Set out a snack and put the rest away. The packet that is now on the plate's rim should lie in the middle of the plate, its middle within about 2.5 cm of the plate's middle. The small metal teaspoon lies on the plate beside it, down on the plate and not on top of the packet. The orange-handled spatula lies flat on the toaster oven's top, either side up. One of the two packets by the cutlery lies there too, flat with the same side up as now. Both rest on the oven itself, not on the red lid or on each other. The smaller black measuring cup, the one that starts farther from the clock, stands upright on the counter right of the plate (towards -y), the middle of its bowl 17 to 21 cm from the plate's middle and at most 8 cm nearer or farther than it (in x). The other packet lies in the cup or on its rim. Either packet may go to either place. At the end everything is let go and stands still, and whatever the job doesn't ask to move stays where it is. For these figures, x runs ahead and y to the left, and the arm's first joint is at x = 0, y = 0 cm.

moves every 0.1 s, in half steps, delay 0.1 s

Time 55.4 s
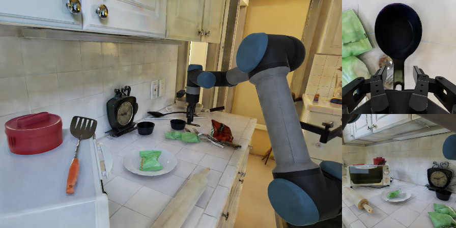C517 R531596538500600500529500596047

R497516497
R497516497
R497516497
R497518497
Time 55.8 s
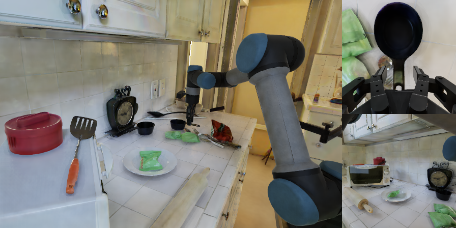C517 R531597538500600500529500596047

R497516497
R499514498
R499512498
R499508498
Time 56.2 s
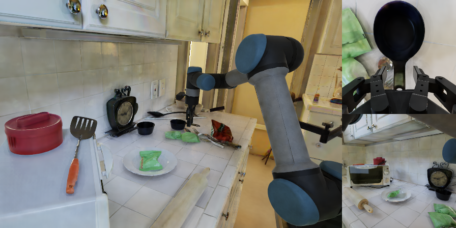C517 R531599538500600500529500596047

R499506498
hold
hold
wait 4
R499500502500502500460
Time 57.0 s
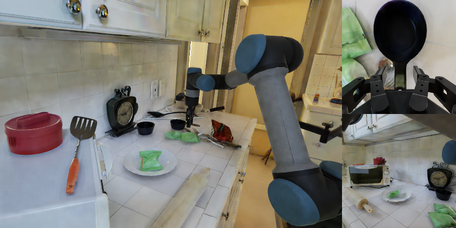C517 R531599538500600500529500596047

R499500502500502500460
R499498502500502500460
R499498502
R499498502502500501466
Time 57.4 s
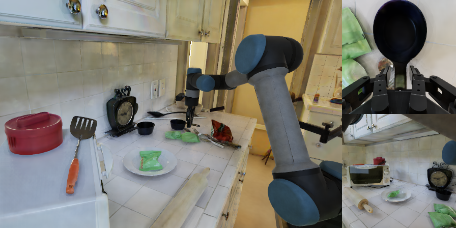C517 R531600538500600499530501595027

R499496502502500501473
R499496502502500501473
R502498501500500500473
hold
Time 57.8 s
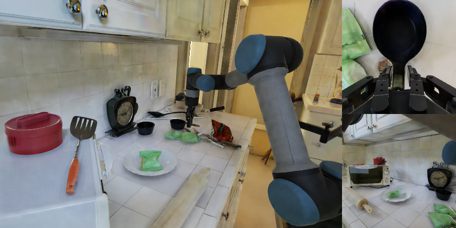C517 R531600538500600500530500595027

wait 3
R500486500
R500474500
R500462500
R499452502
R499456502
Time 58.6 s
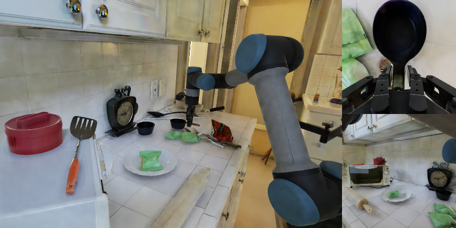C517 R531597537500600499530501595027

R499454504
R499452504
R499450504
R499446504
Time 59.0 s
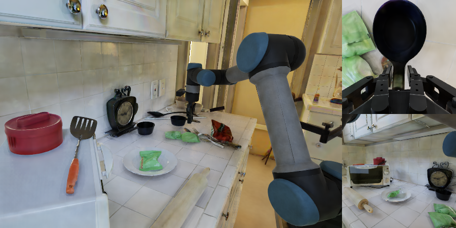C517 R531592537500600499530501595027

R499444504
R499444502
R499444502
R499456502
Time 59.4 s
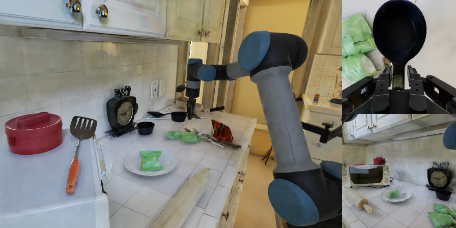C517 R531587537500600499530501595027

R499454504
R499454504
R499450504
R499452504
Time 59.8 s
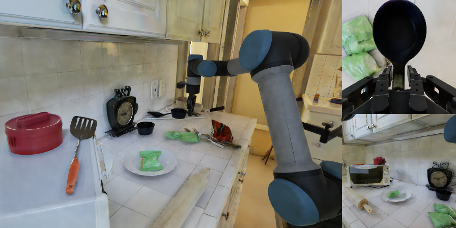C517 R531582537500600499530501595027

R499462504
R499472502
R499482502
R499488502
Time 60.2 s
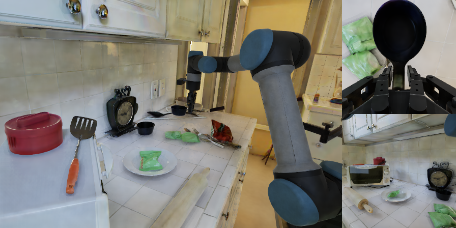C517 R531578537500600499530501595027

R499490502
R499492504
R499492504
R499494502
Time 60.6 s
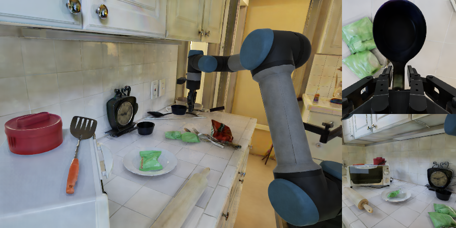C517 R531577537500600499530501595027

hold
hold
hold
hold
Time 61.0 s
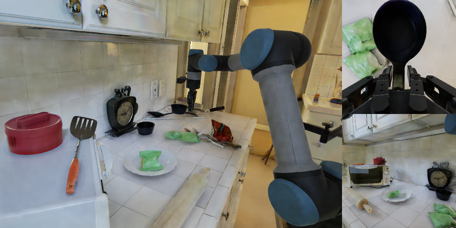C517 R530577538500600500530500595027

hold
R470506471
R398514399500496500490
R318524297
R329522308
R367520345
R350524293500496500490
